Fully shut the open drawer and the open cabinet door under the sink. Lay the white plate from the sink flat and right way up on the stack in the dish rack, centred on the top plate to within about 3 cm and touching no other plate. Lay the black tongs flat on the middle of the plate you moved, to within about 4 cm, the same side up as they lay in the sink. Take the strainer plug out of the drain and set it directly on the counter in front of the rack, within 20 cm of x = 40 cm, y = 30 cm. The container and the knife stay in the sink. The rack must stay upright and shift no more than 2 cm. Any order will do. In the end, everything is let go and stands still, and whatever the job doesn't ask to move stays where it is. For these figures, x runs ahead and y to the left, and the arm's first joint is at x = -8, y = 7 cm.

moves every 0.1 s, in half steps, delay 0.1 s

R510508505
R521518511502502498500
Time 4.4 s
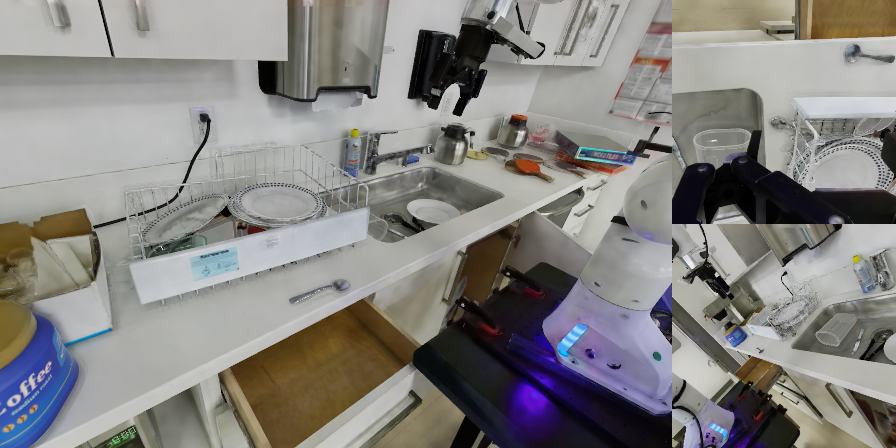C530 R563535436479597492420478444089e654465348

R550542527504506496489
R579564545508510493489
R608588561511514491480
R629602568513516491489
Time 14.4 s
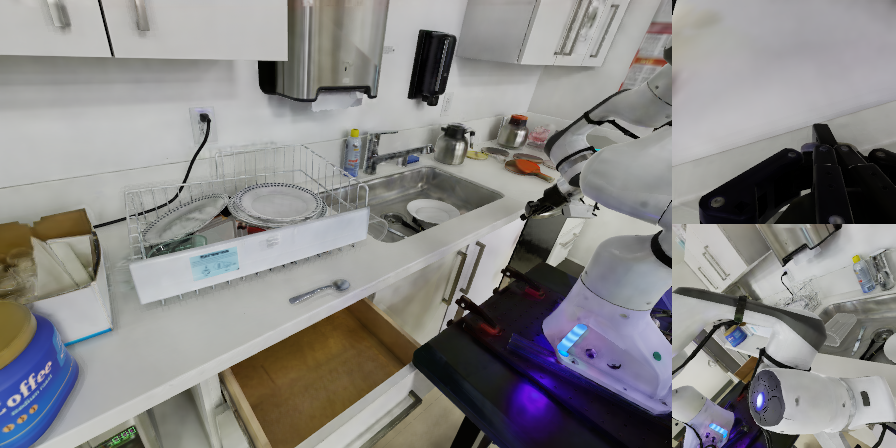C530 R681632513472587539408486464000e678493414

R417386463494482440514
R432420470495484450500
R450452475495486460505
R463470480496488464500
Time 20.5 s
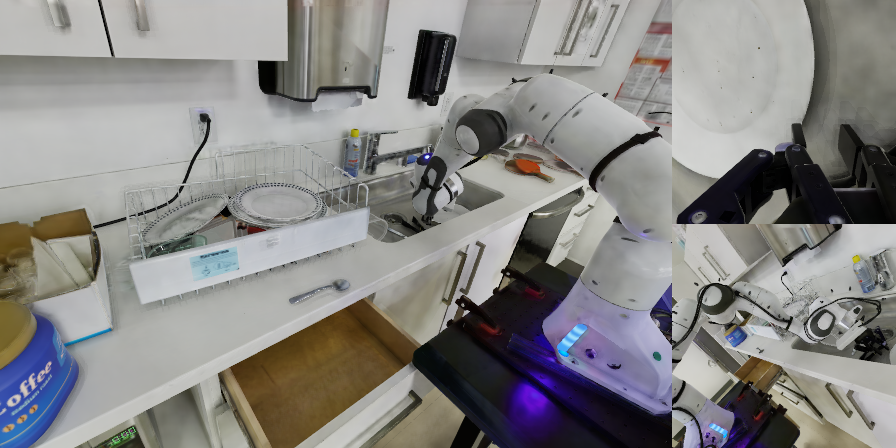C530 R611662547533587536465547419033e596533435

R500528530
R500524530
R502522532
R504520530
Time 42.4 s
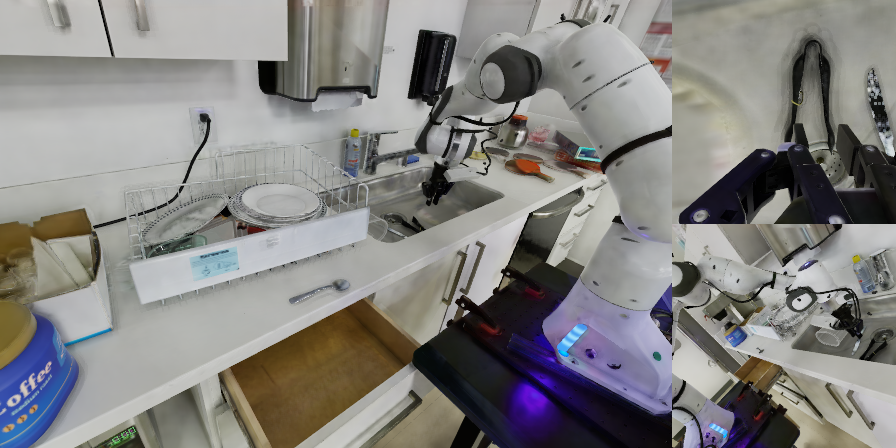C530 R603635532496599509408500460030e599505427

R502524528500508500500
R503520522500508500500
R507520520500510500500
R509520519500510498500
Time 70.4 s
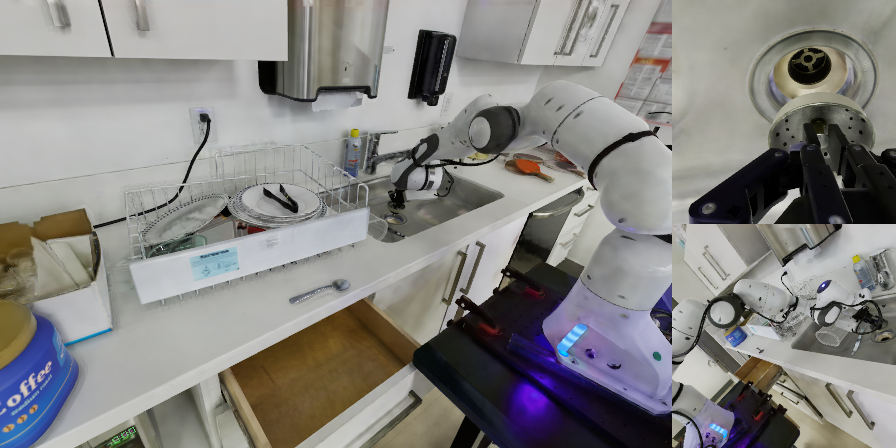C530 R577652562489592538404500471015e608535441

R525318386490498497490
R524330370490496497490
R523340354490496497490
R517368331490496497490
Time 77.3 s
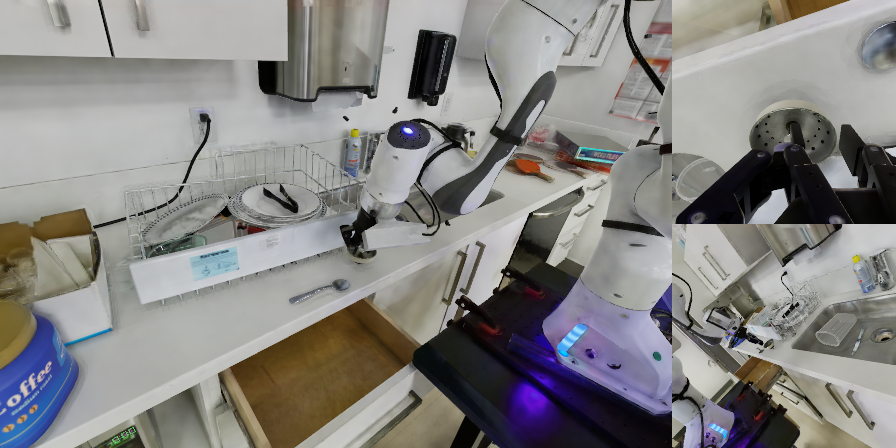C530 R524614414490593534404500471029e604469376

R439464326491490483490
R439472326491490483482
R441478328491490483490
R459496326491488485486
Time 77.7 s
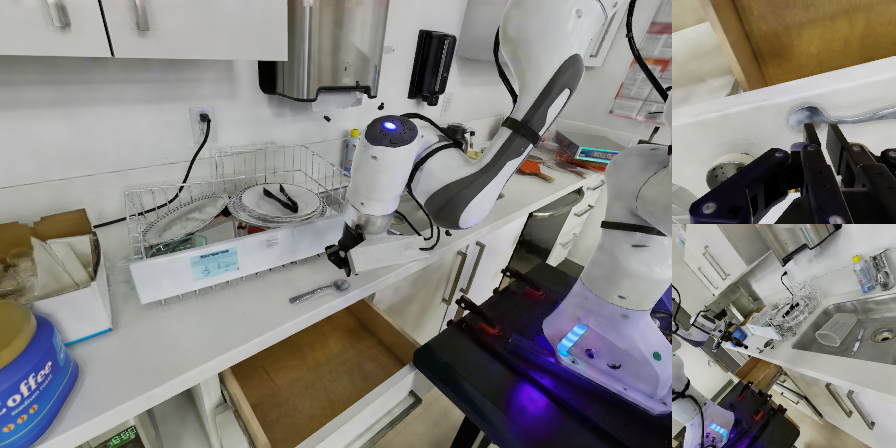C530 R517609387495596529406505467010e605468369

R474514323491488485494
R503538325491488485495
R523552326493490486500
R545564333495492488500
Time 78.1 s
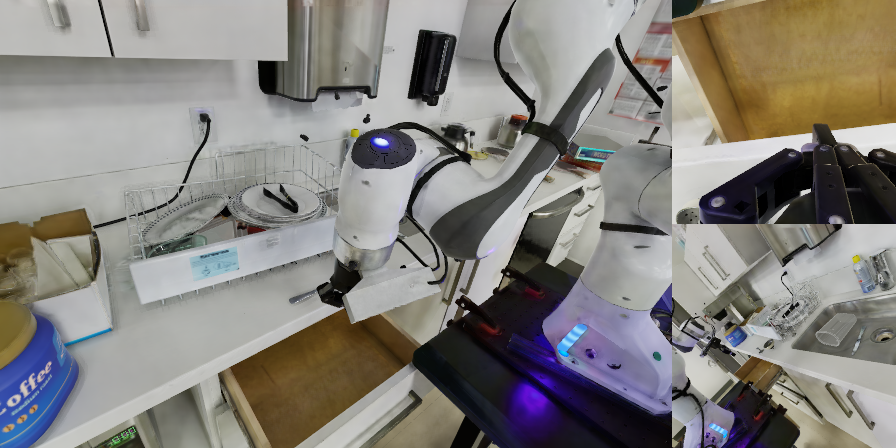C530 R516611359499597525409509460000e602469363

R560568338495494490500
R568576345495494492500
R570584349498494494500
R554600378498494496500
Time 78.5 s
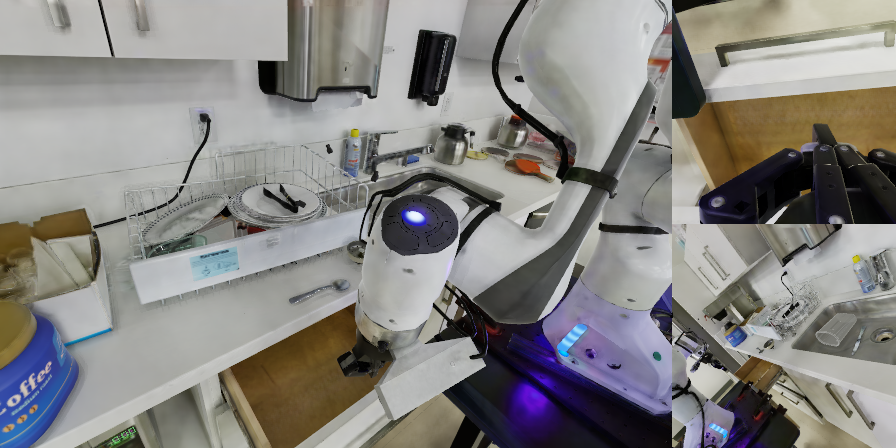C530 R527622335502597524411513455000e596473357

R536614403498494498500
R512626439
R492634464
R477640481
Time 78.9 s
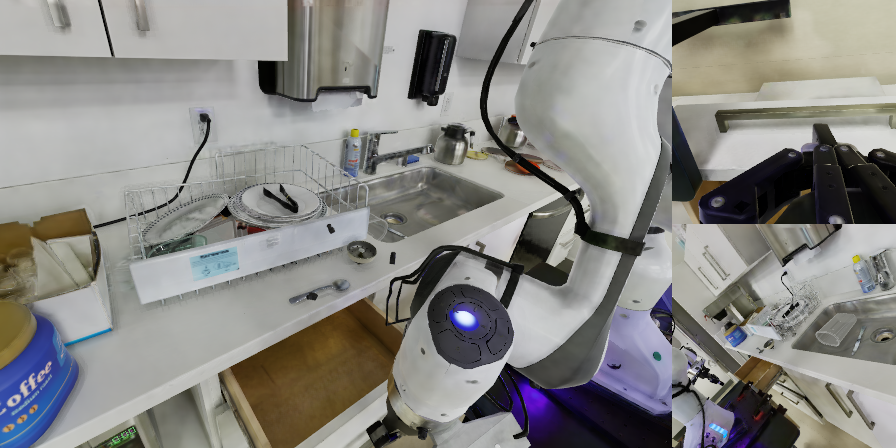C530 R537637322503597524413515452000e587480350

R471642488
R471634486
R471624484
R473596482
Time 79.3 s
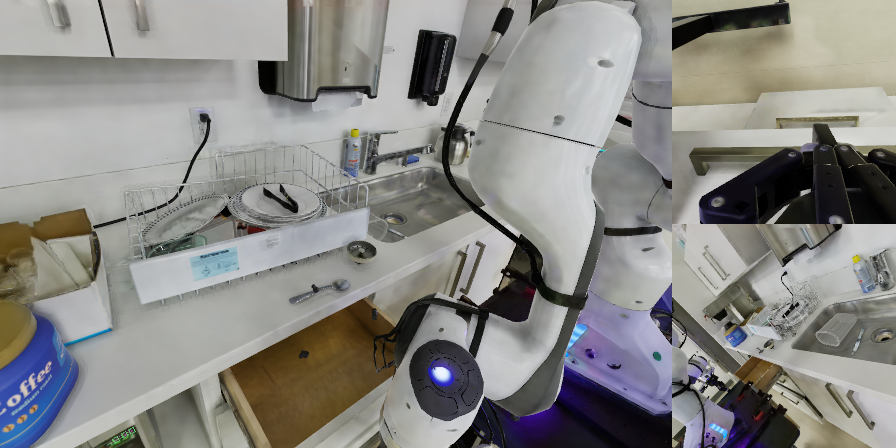C530 R537656322505597523413515453000e576492345

R473570482
R471542484
R471520486
R473510488
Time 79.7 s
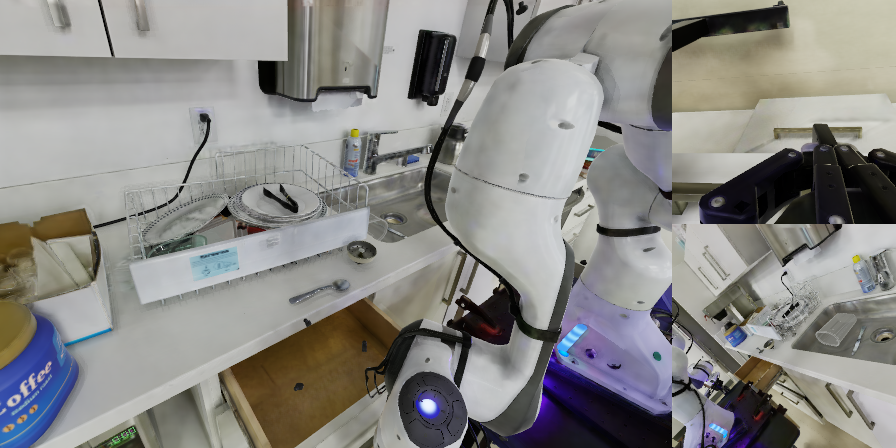C530 R537666321505597523413516453000e571500341

R477504487
R479504489
R481506489
R483506491
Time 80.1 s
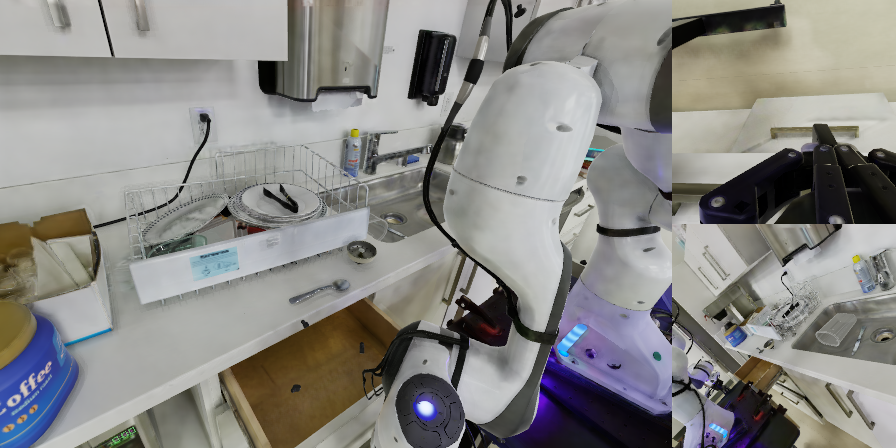C530 R535666321504597523413515453000e571501341

R490506495
R496506496
hold
hold
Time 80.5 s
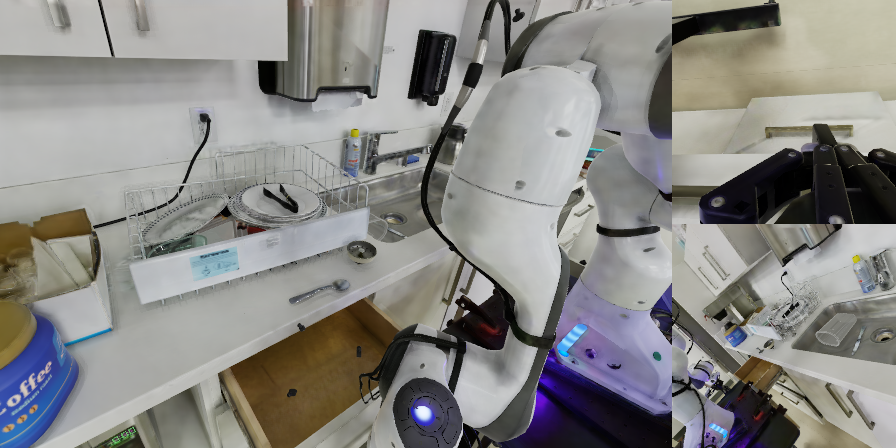C530 R534667320503597523413514453000e570502340

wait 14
R496496506
R491496513
R483496523
R478498530
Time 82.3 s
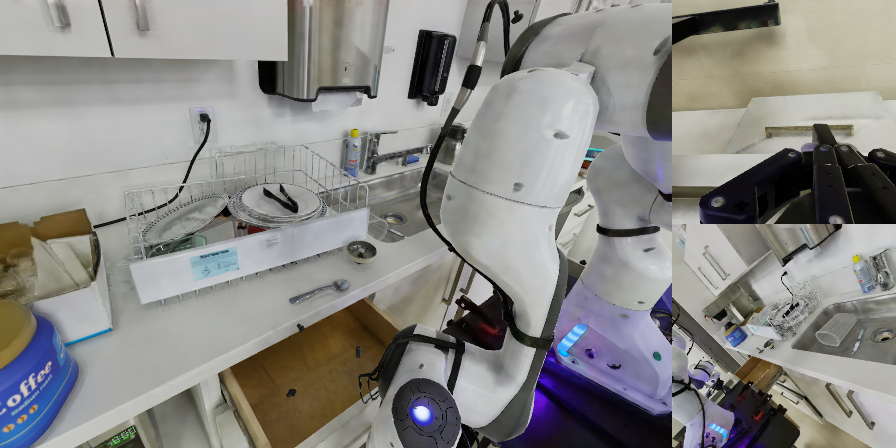C530 R533667320503597523413514453000e570502340

R476498530
R476498530
R478498528
R478498526496496498500
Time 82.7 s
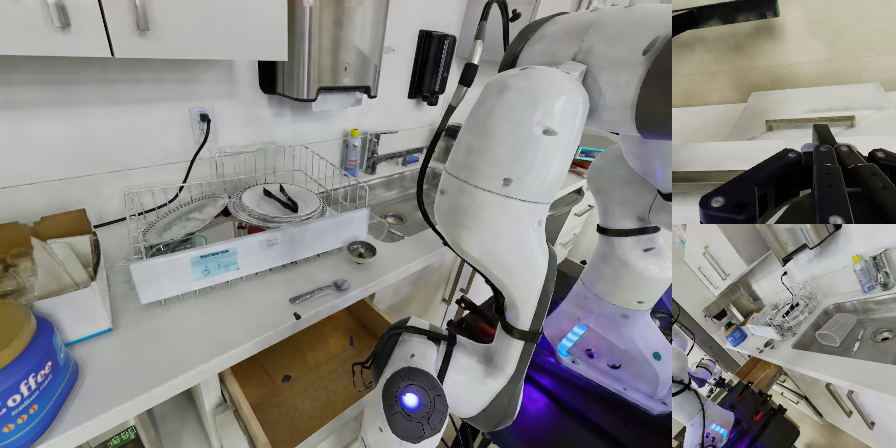C530 R530667324503597524412513455000e570502341

R472500534496496498500
R467500542498494496500
R452500561
R439500578
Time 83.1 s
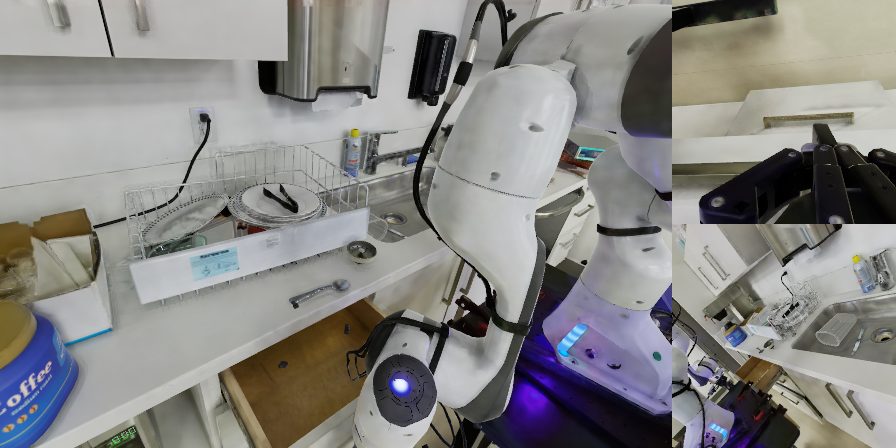C530 R528667327502597522412513454000e569502344

R424500597506496500500
R415502608514494503500
R411502616520492505500
R409504616524490506500
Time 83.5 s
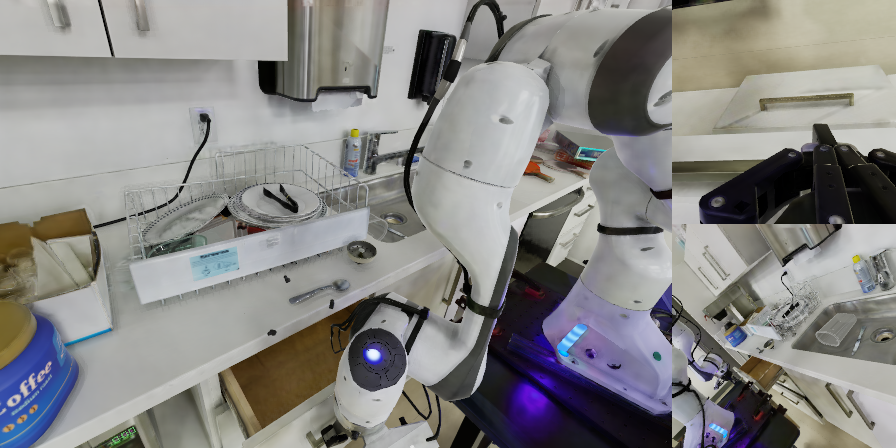C530 R520667338501597524412513453000e567503348

R409504616528490506500
R411502614530490506500
R413502612530490504500
R413502610530490504500
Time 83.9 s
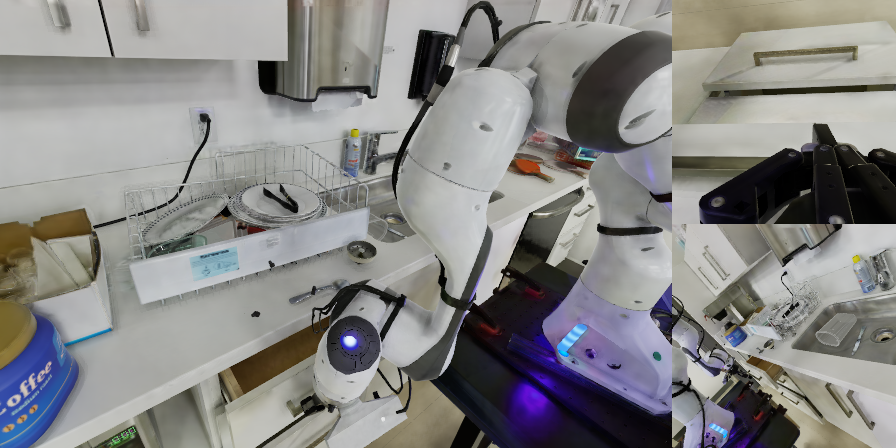C530 R509667353496594534413513452000e566506348

R420502599522492503500
R428502589518492501500
R437502576512494499500
R444502566508494497500
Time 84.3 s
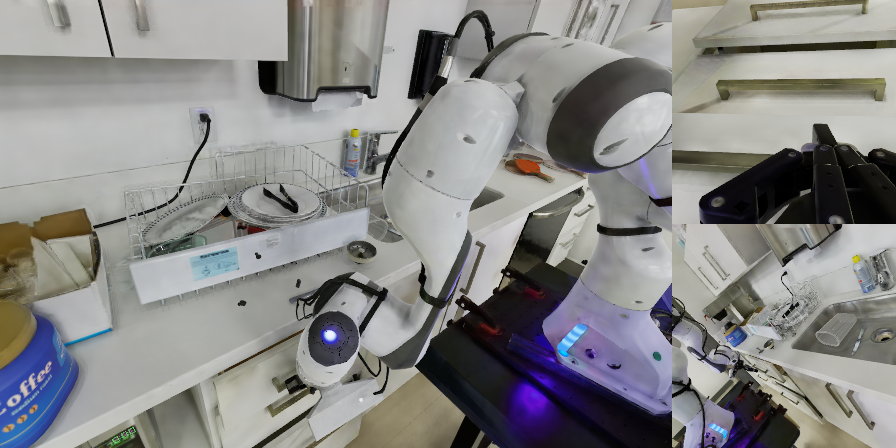C530 R500667365492590542413515452000e564510348

R453502555506496496500
R461504549506496496500
R465504544504496496500
R467504540504496496500
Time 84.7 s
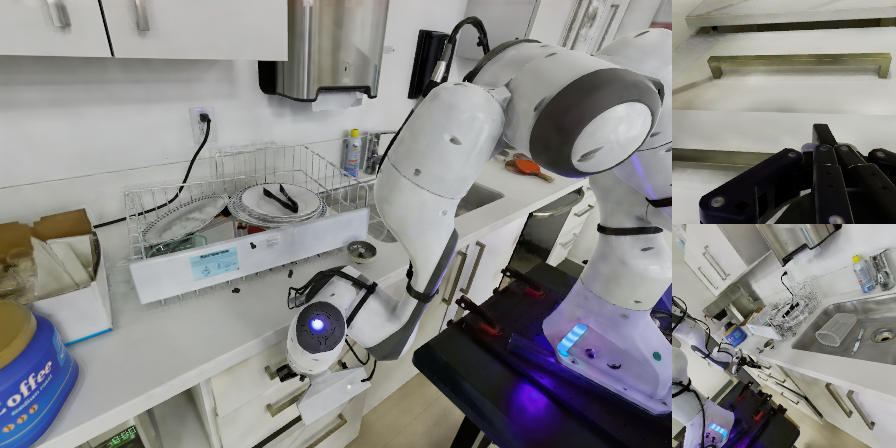C530 R495666371492590543414515452000e562512350

R470504536504496496500
R472504534504498496500
R478504528504498496500
R481504523504498496500
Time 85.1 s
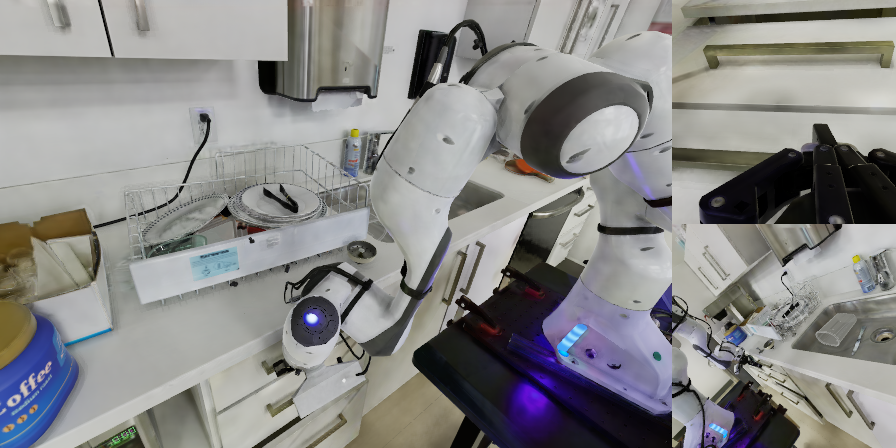C530 R493667374491590544414515452000e562513352

R481502523504498496500
R481502523504498496500
R481502523504498496500
R481502523504498496500
R481502523504498496500
R481502523504498496500
R489498513504498496500
R496492504504498496500
R511480485504498496500
R526468466504498496500
R541456453502498494500
R557446446502500494500
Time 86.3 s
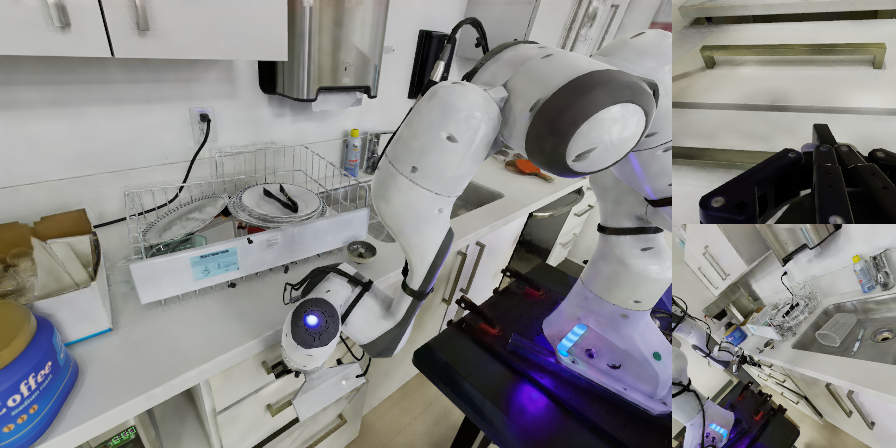C530 R492665371490589544415515450000e563511351

R565430450497502492518
R567414456493504492518
R564396470487504491539
R561382480483504489530
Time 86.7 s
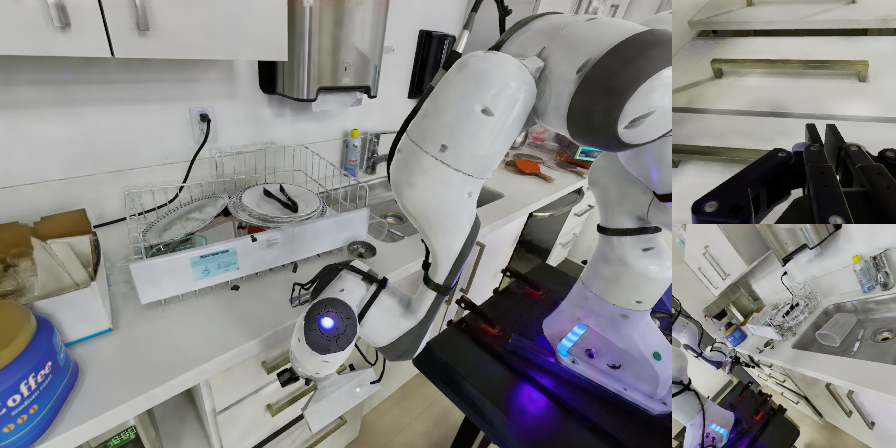C530 R497657362490590542415514449016e568503349

R557376488481502487540
R556372492479500487537
R554382494479500487540
R554392494481498487537
